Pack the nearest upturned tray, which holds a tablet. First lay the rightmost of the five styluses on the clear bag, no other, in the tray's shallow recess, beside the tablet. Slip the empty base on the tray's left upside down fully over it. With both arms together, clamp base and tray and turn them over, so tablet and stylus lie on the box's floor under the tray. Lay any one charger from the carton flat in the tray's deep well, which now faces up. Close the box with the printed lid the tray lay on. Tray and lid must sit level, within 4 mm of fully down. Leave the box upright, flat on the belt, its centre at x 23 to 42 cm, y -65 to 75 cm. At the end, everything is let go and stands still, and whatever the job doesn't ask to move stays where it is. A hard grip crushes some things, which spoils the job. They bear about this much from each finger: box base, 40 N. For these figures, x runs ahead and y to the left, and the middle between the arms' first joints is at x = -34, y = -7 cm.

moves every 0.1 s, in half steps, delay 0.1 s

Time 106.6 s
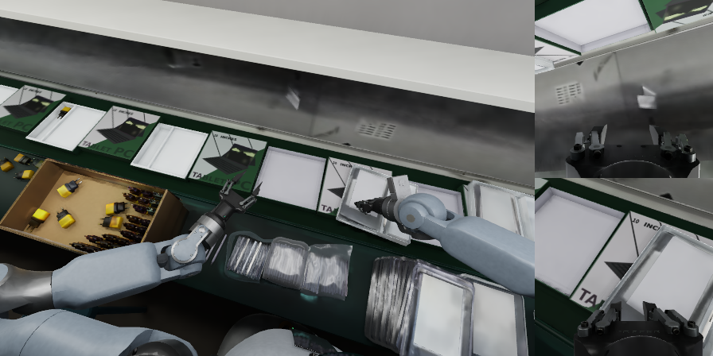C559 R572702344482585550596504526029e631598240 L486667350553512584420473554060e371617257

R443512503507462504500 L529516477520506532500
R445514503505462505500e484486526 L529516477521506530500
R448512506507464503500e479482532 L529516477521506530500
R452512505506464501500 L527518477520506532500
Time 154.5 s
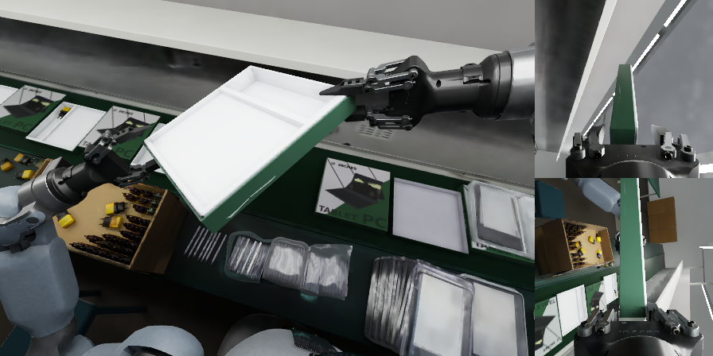C559 R515566319411538527467408519033e627574230 L448588322590475535467408520064e386670230

L475508491
L449516483498498500500
L431520486493494497500
Re505516511 L431522488489492496500
R500514502496506501490e510520506 L432524489483490496500
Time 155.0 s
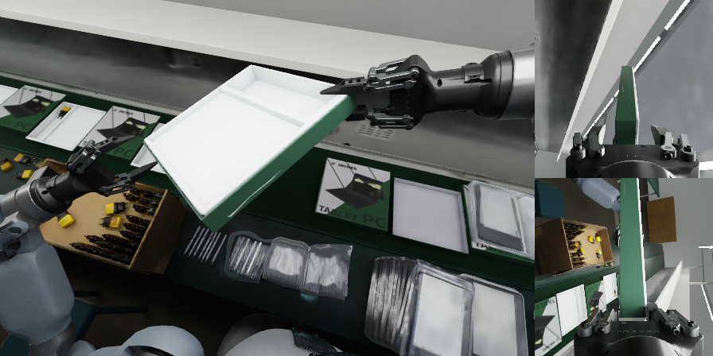C559 R515566319411537527467408519033e627575229 L437592318589476538466409523064e387672227

R499528506492512500490 L432524491480490494500
R496552507485518499490 L433528495476488493500
R492568508484524500490 L434532499473484492500e495476425
R494576508482526500490 L438532500471482488500e495466409
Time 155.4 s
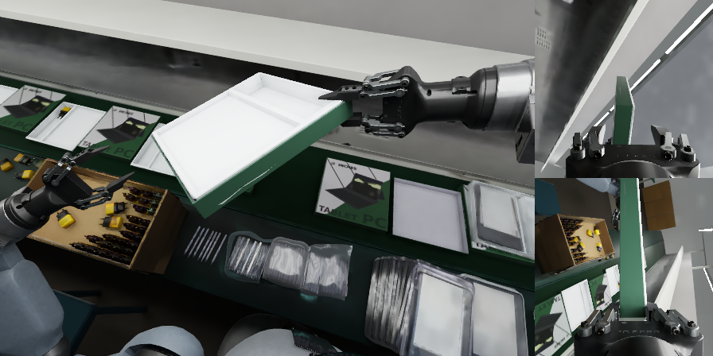C559 R516574323415539536472410532033e629577228 L424597317585479549459415534064e388672218

R493576504482526500490 L443536503466482487500
R493574504484526502490 L450534504468482487491
R495574503486526501490 L454530505470482487491e506468429
R495576503486524501490 L461528507470480485493e505462425
